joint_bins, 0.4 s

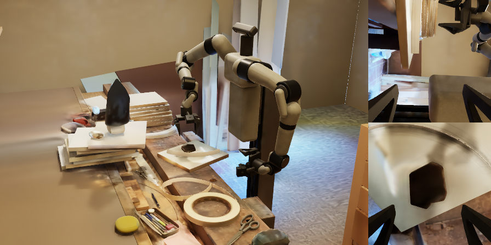R joints -48 52 -76 -138 35 76 -12, 253 -69 168, -1 12 -99, 99 -17 -3, 77. L joints -18 88 -90 -97 93 4 -82, 93 201 127, 29 -96 1, 6 3 100, 74. Camera 905 1704 913, -32 -88 -34, -94 34 0

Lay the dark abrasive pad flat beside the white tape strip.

128 127 128 129 128 128 128 219 128 128 128 128 128 128 128 209
